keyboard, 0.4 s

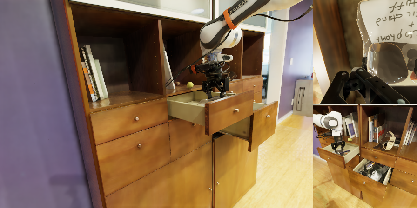R 279 166 726, 6 99 -13, -47 15 87, 73. Camera 474, -2 22 98, 100 8 0

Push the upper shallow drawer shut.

> d5 r43 s11 i2 q8 j2 z13
